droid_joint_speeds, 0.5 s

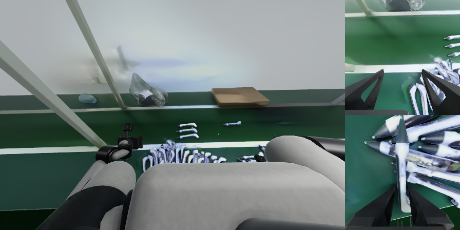R joints 17 100 -40 -115 96 3 15, 203 -420 20, 20 -5 -98, -31 -95 -2, 31. L joints 48 52 33 -149 61 46 20, 381 293 165, 70 1 -71, 1 -100 -1, 89. Torso joints 709. Base. Camera 65 58 701, 70 0 -71, -1 -100 -1

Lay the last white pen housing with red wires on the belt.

[0.01, -0.01, 0.01, 0.01, -0.01, 0.01, 0.00, 0.77, 0.00, 0.00, 0.00, 0.00, 0.00, 0.00, 0.00, 0.01, 0.000, 0.000, 0.000, 0.000]
